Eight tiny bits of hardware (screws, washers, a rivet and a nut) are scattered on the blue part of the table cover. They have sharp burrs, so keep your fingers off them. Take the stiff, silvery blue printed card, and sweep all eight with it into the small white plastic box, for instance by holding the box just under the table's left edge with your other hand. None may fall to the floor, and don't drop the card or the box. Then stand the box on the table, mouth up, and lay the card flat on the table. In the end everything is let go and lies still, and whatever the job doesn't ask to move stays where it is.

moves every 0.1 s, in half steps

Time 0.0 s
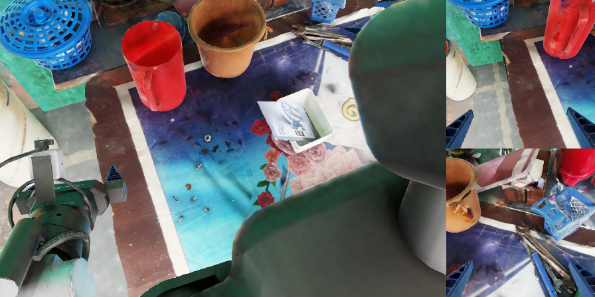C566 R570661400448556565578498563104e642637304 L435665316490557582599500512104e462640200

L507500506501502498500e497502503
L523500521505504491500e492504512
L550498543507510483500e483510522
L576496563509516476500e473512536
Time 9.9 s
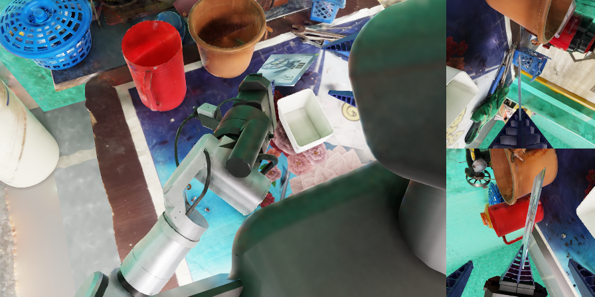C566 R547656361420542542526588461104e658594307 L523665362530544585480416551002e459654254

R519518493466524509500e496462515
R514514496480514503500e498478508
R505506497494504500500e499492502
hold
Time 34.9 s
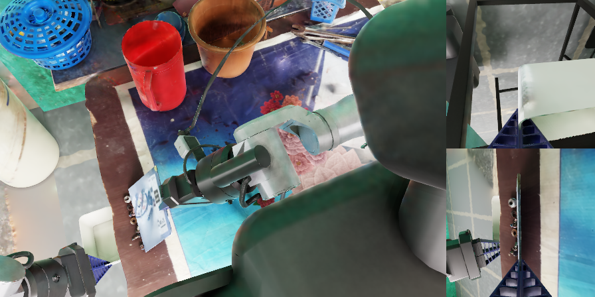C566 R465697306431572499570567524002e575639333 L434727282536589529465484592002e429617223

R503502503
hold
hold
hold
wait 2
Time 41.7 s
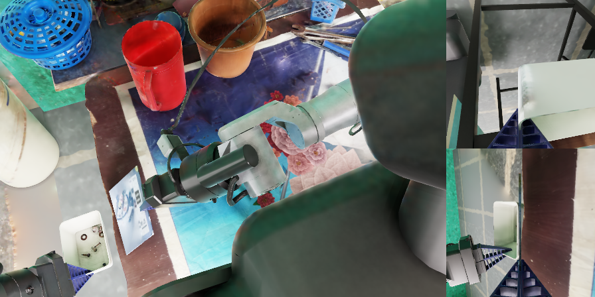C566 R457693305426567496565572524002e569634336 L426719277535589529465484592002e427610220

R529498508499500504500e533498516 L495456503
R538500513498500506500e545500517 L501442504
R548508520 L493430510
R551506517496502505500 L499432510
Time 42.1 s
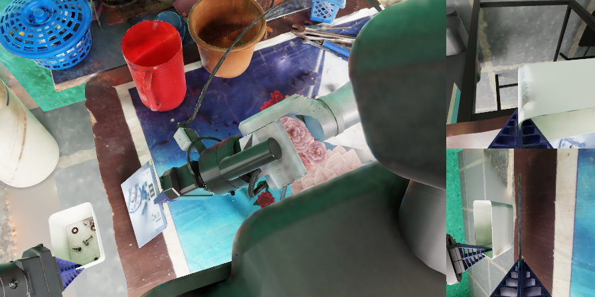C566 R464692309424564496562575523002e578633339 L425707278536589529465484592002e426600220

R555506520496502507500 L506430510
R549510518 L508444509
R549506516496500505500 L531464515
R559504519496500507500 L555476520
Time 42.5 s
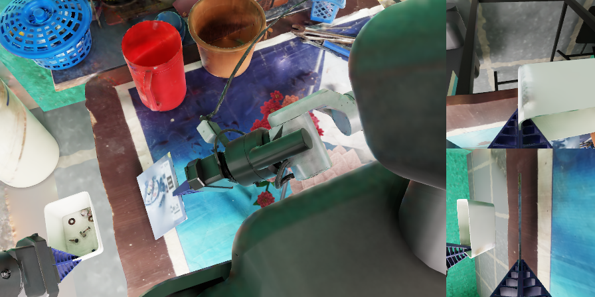C566 R474693313420560495558578521002e590634341 L429696281535589529464484592002e425589221

R549510518 L547484518
R537508510499500504500e546506492 L549496516
R538506511e551506490 L559502521
R546512519497504503500 L572500525
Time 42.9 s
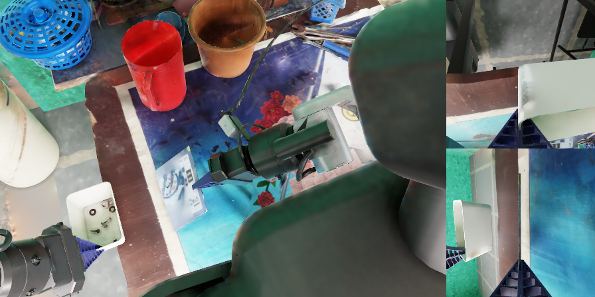C566 R482694316419559495557580521002e600634340 L438695285535589529464484592002e425585222

R536508512496502505500 L566504523
R531512509 L559504521
R525512507 L551504519
R522510504 L539504515
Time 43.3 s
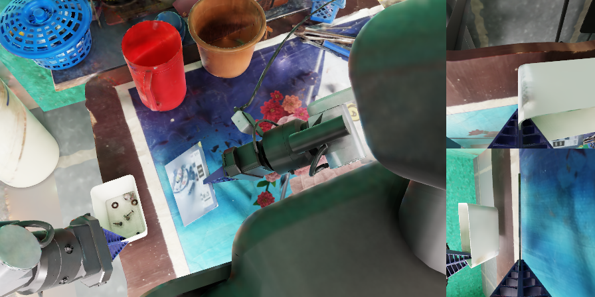C566 R488695319418557495555581519002e607633340 L450696289535589529465484592002e425587223

R518512501498500501500 L530510513
R515512500 L522514510
R514514502 L519514507
R512510503 L515510506
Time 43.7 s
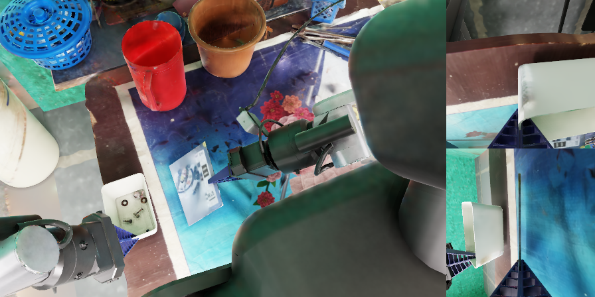C566 R490697320417556495554582519002e609633339 L454699291535589529465484592002e424591223

R510510501 L513508506
R508510500 L511508505
R507508498 L508506502
R506508500 L506506502
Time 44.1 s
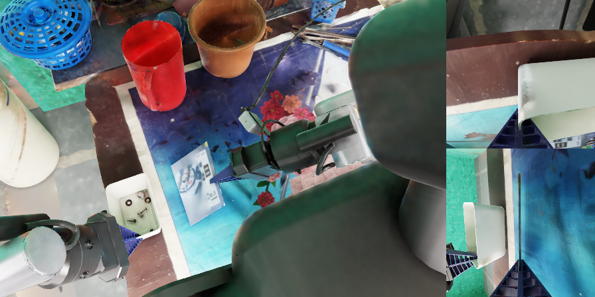C566 R491697320417556495554582518002e610632339 L456700291536589529465484592002e424592223

R508510500 L505508504
R508510500 L505510504
R508510500 L503508503
R505506497 L500506500
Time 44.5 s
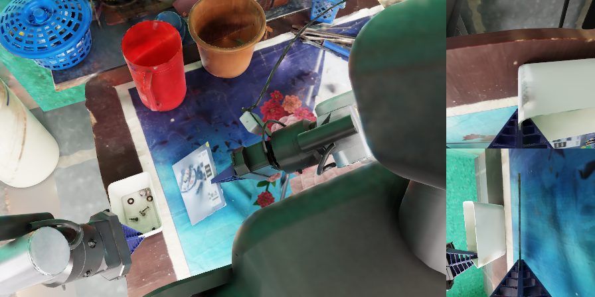C566 R491698321417556495554582518002e610632339 L456701292536589529465484592002e424594223

R505506497 L501504498
R504504499 L501504496
R504504499 L501504496
R502504499 L501504496
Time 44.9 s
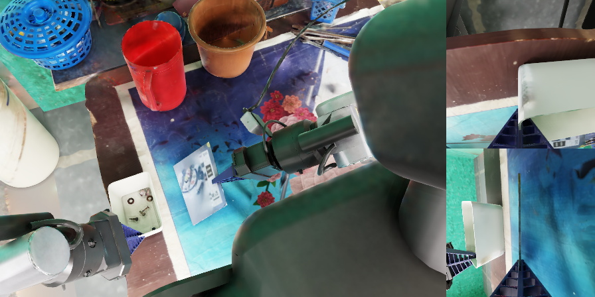C566 R492699321417556495554582518002e611632339 L456701292536589529465484592002e424594223

L501504496
L501504496
L501504496
R500500500500500500514 L501504496500500500514
R500500500500500500506 L501504498500500500507
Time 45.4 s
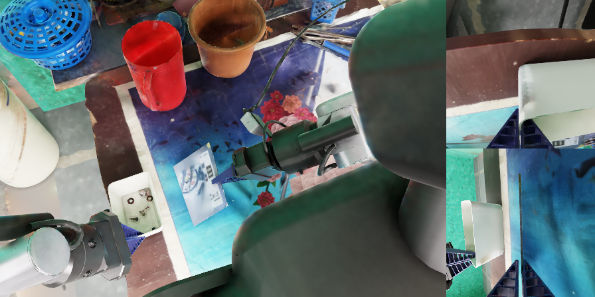C566 R492699320417556495554582518006e611632339 L456701292536589530465483592004e424594223

L501504496
hold
hold
hold
hold
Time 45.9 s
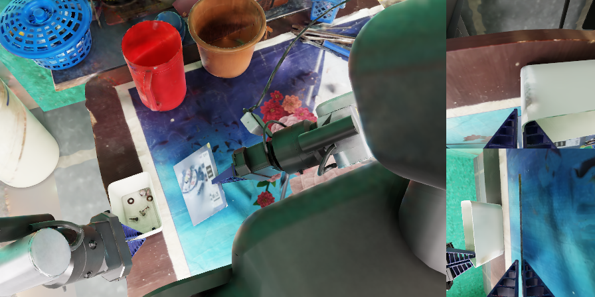C566 R492699320417556495554582518006e611632339 L457701292536589529465484592007e424594223

R502502501500500500508 L500500500500500500511
R504504501500500500508 L500498500500500500511
R510512503500500500507 L496492499500500500513
R515520506 L493484496500500500507
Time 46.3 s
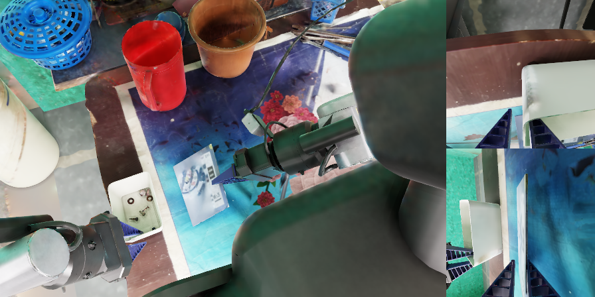C566 R492700320417556495554582519014e611633339 L457701291536589529465484592020e424594223

R519526507 L489476495500500500505
R521526508 L488470492
R523522508 L486464490
R526520510 L486460490
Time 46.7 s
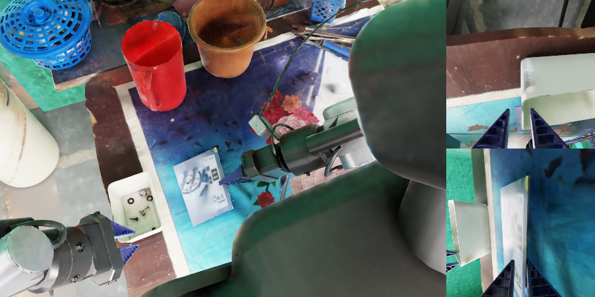C566 R497705322417556495554582518015e614632338 L454694289536589529465484592024e425584224

R528510510 L488456490499500502509
R532502511 L488452490499500502509
R532474511500500500514 L489448488500500500514
R531452509500500500514 L489446487500500500510
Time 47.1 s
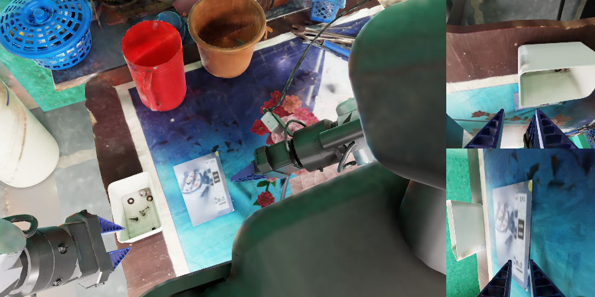C566 R504703324418557495555582518024e619628338 L451684287536588530464483592039e428569229

R526432512499500502526 L487446486499500502514
R524422511499500502519 L489444488499500502509
R518434509502500501519 L492454491500500500509
R511450505502500501510 L495466495500500500505
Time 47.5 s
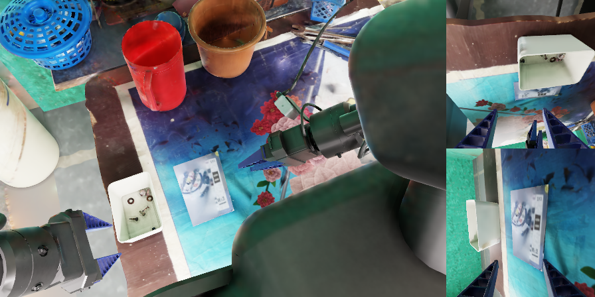C566 R509692326418557495555582518050e625619341 L449675285535589530464483592051e433558231

R505474504499500502505 L498482499
R501490504 L499494502e501502490
L502498501e499506489
L503498503
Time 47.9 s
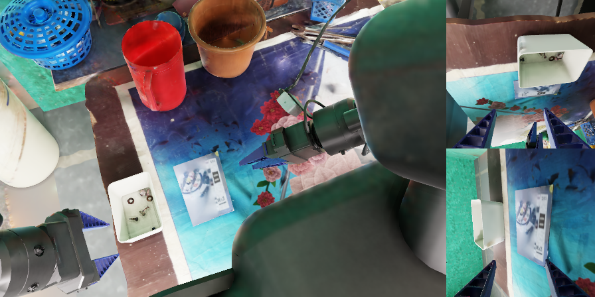C566 R509689326417556495554582518054e626617341 L449673285535589529464484592053e434557229

L503498503
hold
hold
hold
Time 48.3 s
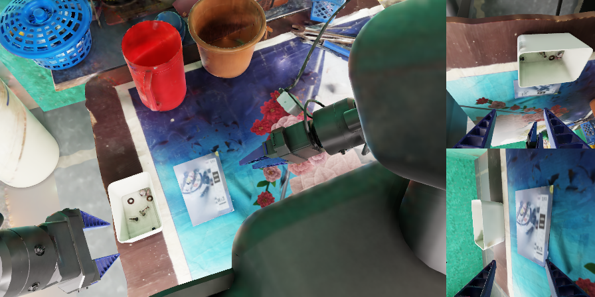C566 R509689326417556495554582518054e626617341 L449673285535589530464484592053e434557229

hold
hold
hold
hold
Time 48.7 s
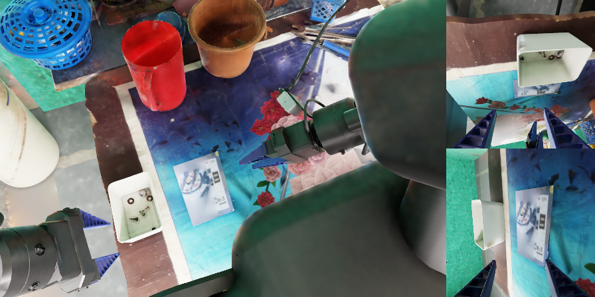C566 R509689326417556495554582518054e626616341 L449673285535589530464483592053e434557229

hold
hold
hold
hold
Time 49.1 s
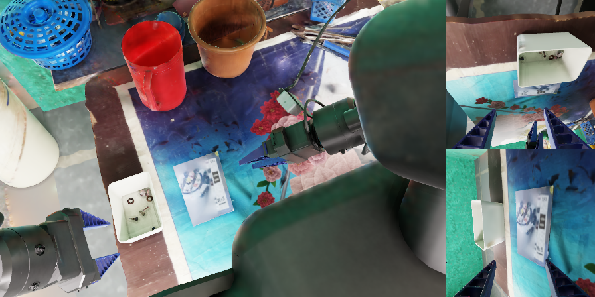C566 R509689326417556495554582518054e626616341 L449673285535589530464483592053e434557229

hold
hold
hold
hold
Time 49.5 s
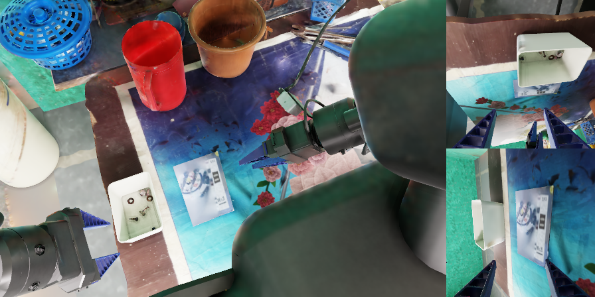C566 R509689326417556495554582518054e626616341 L449673285535589530464483592053e434557229

done
